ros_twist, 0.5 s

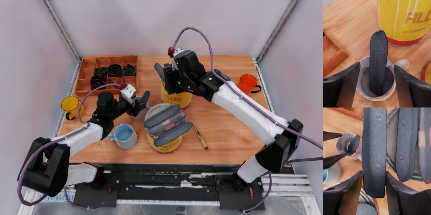R 337 -9 256, 64 44 -63, 47 -87 -14, 36. L 343 140 133, 73 -63 -27, -67 -74 -9, 59. Camera -118 12 854, 51 2 -86, 2 -100 -2

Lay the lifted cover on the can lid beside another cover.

right_twist: {linear: {x: -0.003, y: 0.002, z: -0.001}, angular: {x: -0.01, y: 0.00, z: 0.01}}
right_gripper: {position: 0.000}
left_twist: {linear: {x: 0.004, y: -0.003, z: 0.000}, angular: {x: -0.02, y: 0.00, z: -0.01}}
left_gripper: {position: 0.058}
